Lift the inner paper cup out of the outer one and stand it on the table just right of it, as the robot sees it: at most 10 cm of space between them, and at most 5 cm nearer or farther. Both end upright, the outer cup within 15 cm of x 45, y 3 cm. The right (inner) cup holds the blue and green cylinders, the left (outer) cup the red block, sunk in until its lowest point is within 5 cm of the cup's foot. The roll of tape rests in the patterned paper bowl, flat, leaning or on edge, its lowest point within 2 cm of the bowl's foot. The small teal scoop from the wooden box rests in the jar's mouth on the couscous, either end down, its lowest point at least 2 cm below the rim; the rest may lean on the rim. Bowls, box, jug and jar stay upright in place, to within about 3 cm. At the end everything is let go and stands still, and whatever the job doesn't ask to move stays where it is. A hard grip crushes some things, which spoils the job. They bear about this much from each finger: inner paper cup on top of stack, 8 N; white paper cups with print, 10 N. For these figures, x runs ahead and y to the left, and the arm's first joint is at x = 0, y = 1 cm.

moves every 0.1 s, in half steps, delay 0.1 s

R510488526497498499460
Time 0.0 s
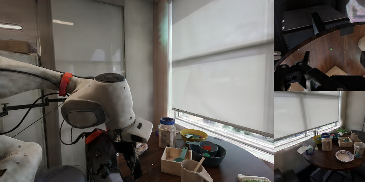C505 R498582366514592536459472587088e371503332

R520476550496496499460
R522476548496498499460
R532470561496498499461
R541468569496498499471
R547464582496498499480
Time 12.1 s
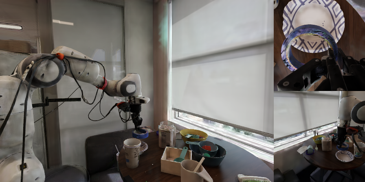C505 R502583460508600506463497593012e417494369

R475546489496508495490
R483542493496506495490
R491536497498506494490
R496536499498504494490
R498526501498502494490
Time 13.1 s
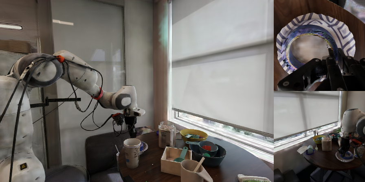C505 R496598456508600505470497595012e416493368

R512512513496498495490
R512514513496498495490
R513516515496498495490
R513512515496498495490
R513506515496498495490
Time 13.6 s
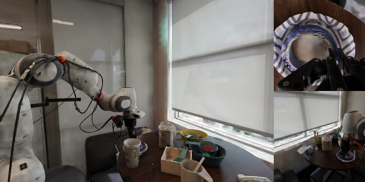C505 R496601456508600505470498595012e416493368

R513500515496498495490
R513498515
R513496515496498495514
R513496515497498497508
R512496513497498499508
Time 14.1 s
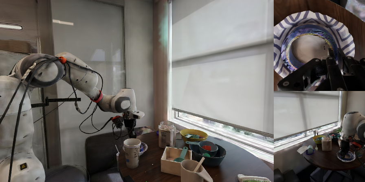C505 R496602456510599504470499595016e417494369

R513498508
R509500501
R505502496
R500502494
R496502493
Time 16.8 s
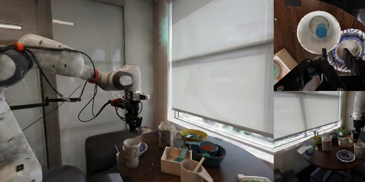C505 R498572425502600498444503583034e404492351

R484512463505492503500
R485512471505492503500
R488510475505492503500
R491510478504494501500
R491508478504494501500
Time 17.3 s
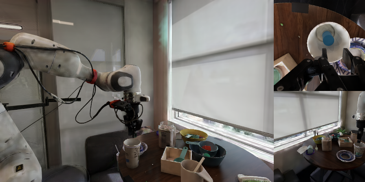C505 R496574419500600499440501580034e401492348

R493508479504494501500
R494508481504496501500
R495506485
R495504491
R494502496
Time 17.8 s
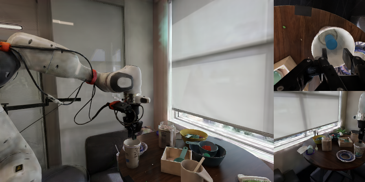C505 R496575416499600499439500579034e401492346

R494502496
R495502497
R495502497
R497502497
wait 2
R502502506
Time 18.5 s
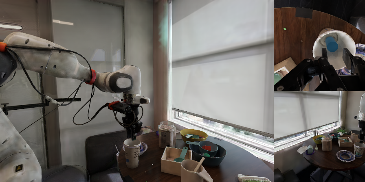C505 R495575415499600500438499579034e400493345

R501502508
R501502508
R500500506
hold
hold
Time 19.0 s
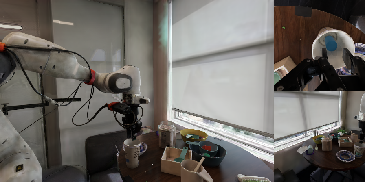C505 R495575415500600501438499578034e399493344

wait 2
R503506501
R501512502
R501516504
R501522504
R501524504
R501524504
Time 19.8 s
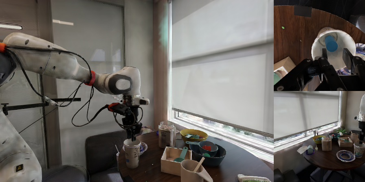C505 R495576415500600501438499578034e399493345

R501524504
R501524504
R501522504
R501522502498500501513
R501524502498500501513
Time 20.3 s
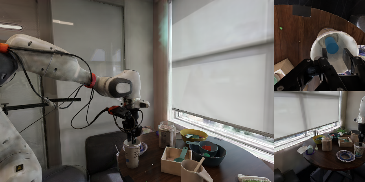C505 R495580416500600501438499578035e400493345

R503518501500500500511
R503520501
R503520501
R503518501
R503518501
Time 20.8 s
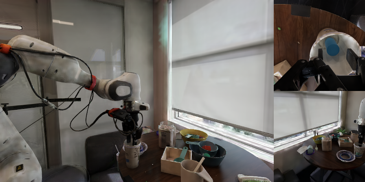C505 R495583416500600501438499578047e400493345

R503520501
R502518499
R502520499
R502520499
R502518499
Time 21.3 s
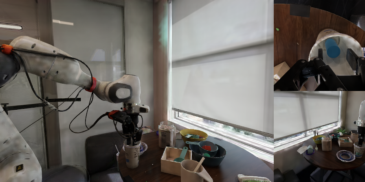C505 R495585416500600501438499578047e401492346

R502518499
R502522499
R502520499
R502518499
R501516497
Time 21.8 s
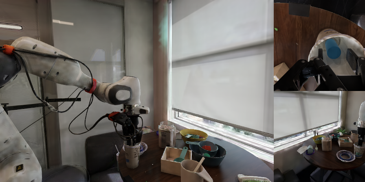C505 R495587416501600502438499578047e401492346

R499514498
R499512498
R499512498
R499512498
R499510498
R500500500
hold
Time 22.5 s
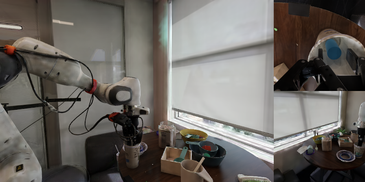C505 R496588416500600501438499578047e401492346

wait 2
R500480500
R500462500
R500428500
R500396500
R498368501
R496354501
R492348502
R492350502
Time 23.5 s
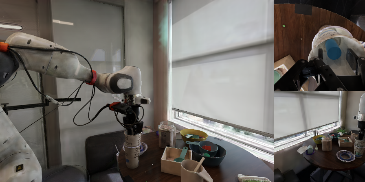C505 R497570416500600501438500578047e400493345

R492388502
R490428503
R490460503
R489478504
R490480503
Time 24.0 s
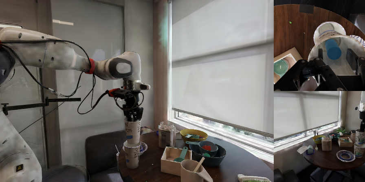C505 R497559416501600501438500578047e399493345

R491480505
R493480504
R497484503
R498492501
hold
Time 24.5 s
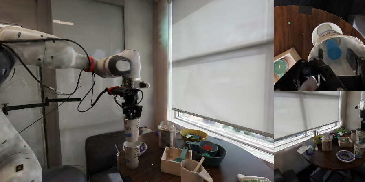C505 R496556416500600501438499578047e399493345

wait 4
R508490485
R516478470
R527466447
R536458428
R536460428
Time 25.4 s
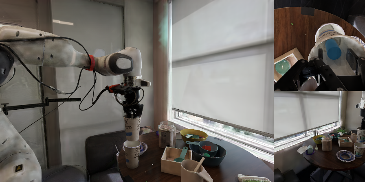C505 R498553412499600501438498579047e399493345

R536488423
R536516423
R533536425
R531560431496498495500
R527578441498498494500
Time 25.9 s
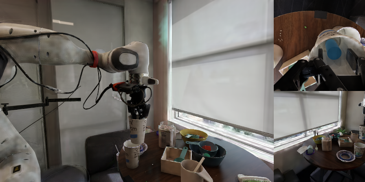C505 R503553400497600502439497579047e400493344

R527592447498496492500
R519576460498496492500
R517578467498496492500
R514582472499496492500
R515586474499496492500
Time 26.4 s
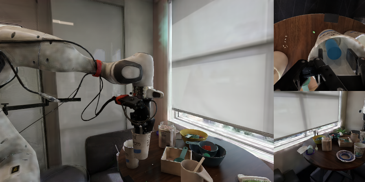C505 R507566394497600502439497579047e400493343

R512588477498496492500
R509582482498496492500
R508570487498496492500
R507560489498496492500
R507550489498496492500
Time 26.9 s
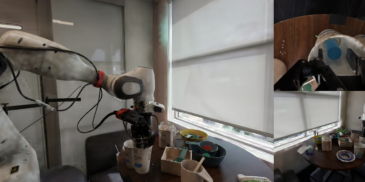C505 R507581392498600502439497579047e401493344

R507542489498496494500
R507534489498496494500
R509530489500496494500
R510522491499496492500
R508522491499496492500
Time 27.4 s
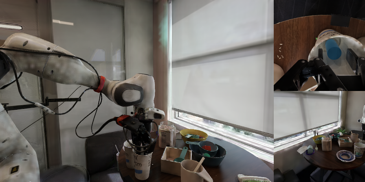C505 R508586392497600502439497579047e402493344

R506524492499496492500
R505526490498496494500
R505522490498496494500
R507518489498496494500
R508514491498496494500
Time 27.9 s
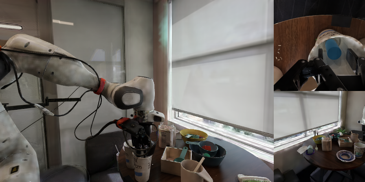C505 R507588392498600502439497579047e402493344

R508514491498496494500
R508514491498496494500
R508514491498496494494
R505512490498496494494
R501512491
R499504496
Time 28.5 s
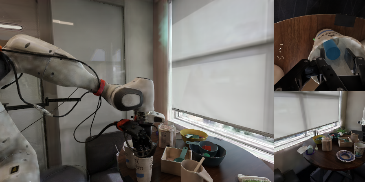C505 R508590391500600501438499578041e402493344

hold
R496500499
R496500499
R496500499
R496500499
hold
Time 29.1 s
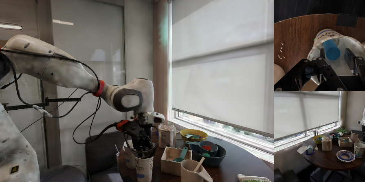C505 R509590390501600501437500578041e402493344

hold
hold
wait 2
R499472503
R499446503
R504426505502500499500
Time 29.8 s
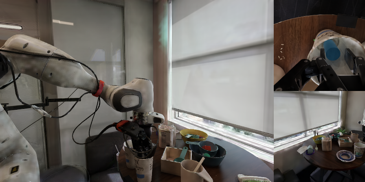C505 R508590390501600501437500578041e401493343

R508410506503498501500
R533414519506490500500
R556426530510484499500
R557446534511484501500
R570464541511484503500
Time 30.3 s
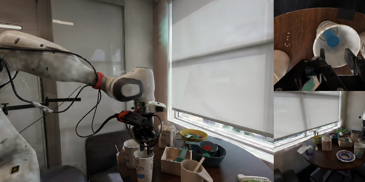C505 R513577391505600506433499574041e402493343

R582474545511482503500
R596478551513480502500
R606480556515480500500
R613482558515478495500
R616484560515478495500
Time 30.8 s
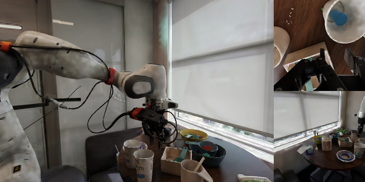C505 R525575396504599513426494567041e410492349

R616486562515478493500
R616488562515478493500
R616488562515478493500
R616490562516478491500
R618492561516478491500
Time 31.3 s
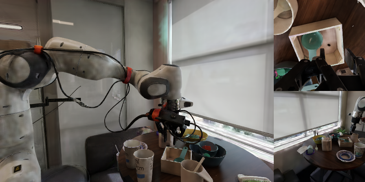C505 R542575404506597523417492556041e423494359

R618494561516476491500
R619498558513476489500
R618500559513476489500
R614500562514476491500
R611502563516476491500
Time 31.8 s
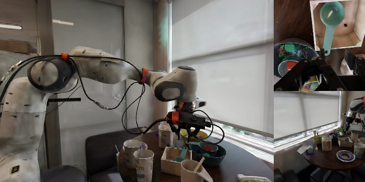C505 R560575411510594532410495544041e436499369

R609502566516476491500
R607504566517474493500
R605506567517474493500
R601508566516476491500
R593508561516478491500
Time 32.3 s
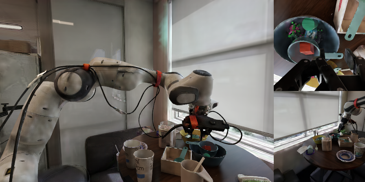C505 R577577417513591540405499533041e450509375

R579506557515480493500
R563504553513482496500
R553502548511484496500
R542502545512486498500
R534500542512486498500
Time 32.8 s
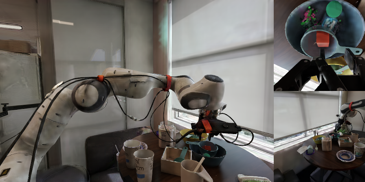C505 R589580422515588545403503525041e461519377

R527500540512488498500
R524500536510488499500
R520498536511490501500
R520498536511490501500
R515498535511490501500
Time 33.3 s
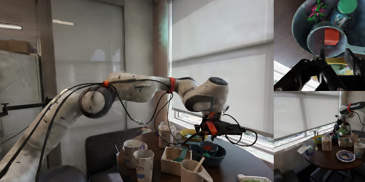C505 R594581424515587547403505522041e466524377

R510496532511492501500
R505494530509492501500
R503492528509492503500
R500492527509492503500
R500492525509494503500
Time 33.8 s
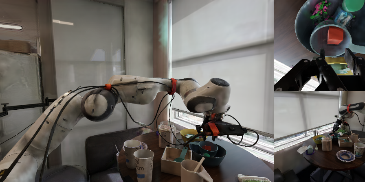C505 R595582425514586549402505520041e468526377

R502494520507496502500
R503494516
R501492510
R502494506
R500496500
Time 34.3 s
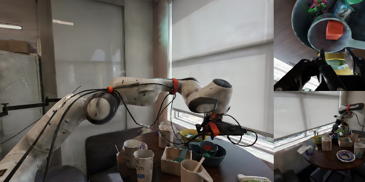C505 R596581428512585551402503518041e469528376

hold
hold
hold
hold
hold
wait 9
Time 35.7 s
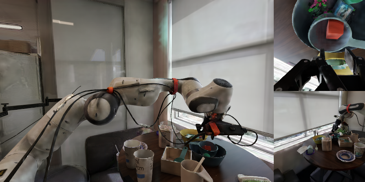C505 R596581428512585551402503518041e470529376

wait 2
R498504494
R496510489
R497516484499500503500
R497520484
R500524485
R499528490498498501500
R502520493
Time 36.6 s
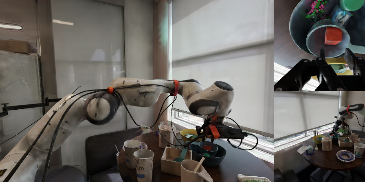C505 R595585426510585551402500519041e470529376

R504520494
R505520496497496499500
R508522498
R508524498
R508526498497496499500
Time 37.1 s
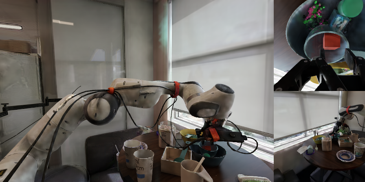C505 R594587426509586551402499520041e470529376

R508528498
R508522499
R510516499
R510510499
R510508499
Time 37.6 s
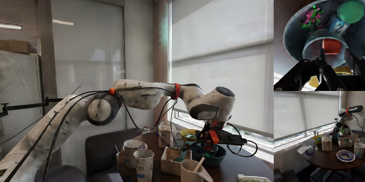C505 R594590426508586550402497520041e470529376

R511506501
R511506501
R510506499
R510506499
R510504499
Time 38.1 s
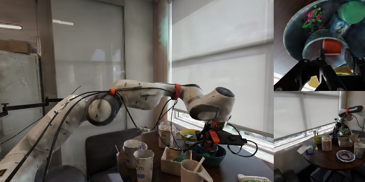C505 R594591426508586550402499518041e470530376

R508502498
R506498498
R504496499
R502496499
hold
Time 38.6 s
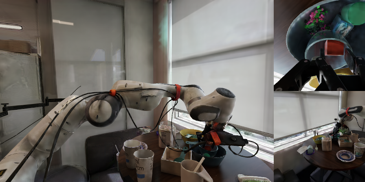C505 R595591425509586550402500518041e471530376

hold
hold
hold
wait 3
R498500501501500502460
R498500501501500502460
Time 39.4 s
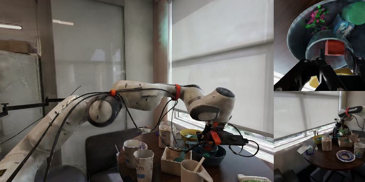C505 R595591425509586550402500518040e471530376

R498500501501500502461
R498500501501502502470
R498500501501500502471
R498500501501500502472
R498500501501500502471
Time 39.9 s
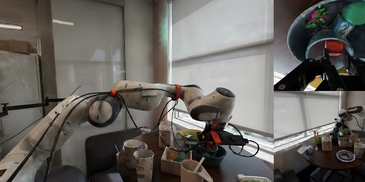C505 R595591425509586550402500518028e471531376

hold
hold
hold
hold
R500488500
R500476500501500497490
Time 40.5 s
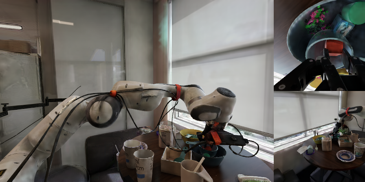C505 R595591426508586550402499518028e471531376

R503454501502500493490
R503436501503500491490
R501412502505500488490
R500396500504502486490
R495418497503502491490
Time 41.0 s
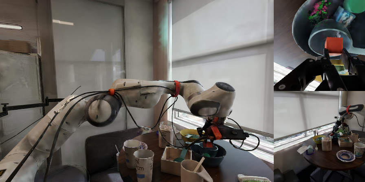C505 R596581426512585552402504518028e470529376

R492448496502502493490
R492478496
R492496496
R492500496
R492500496
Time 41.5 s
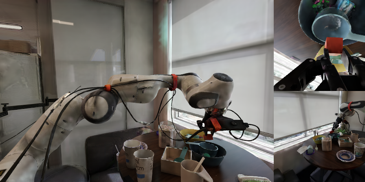C505 R597575426515584552402506518028e468526375

R493498498
R493496498
R496494501
R499496503
hold
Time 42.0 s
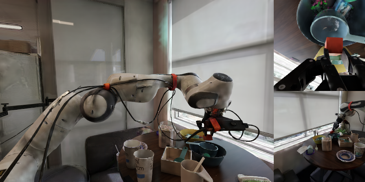C505 R596575426515584552402506519028e468525375

hold
hold
hold
hold
hold
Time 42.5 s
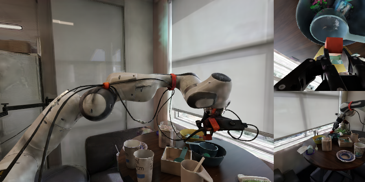C505 R595575426515584552402506519028e467524375

hold
R476484497494498502490
R450470495489500504490
R450470495489500504490
R429468495485502507490
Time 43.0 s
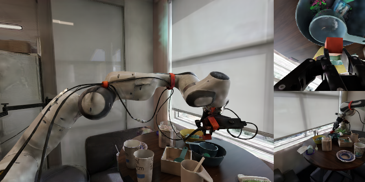C505 R593572426515586549402508517028e464522375

R413470490484504509490
R399474486482504510490
R414480488487504511490
R410480487487506511490
R405482484484508509490
